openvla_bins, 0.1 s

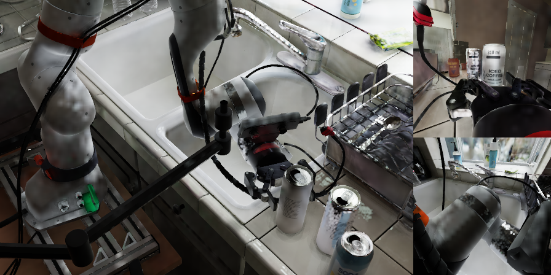R 176 129 946, 29 56 -77, -95 21 -21, 79. Camera 832, 0 -72 -70

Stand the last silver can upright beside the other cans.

125 119 129 128 128 128 232
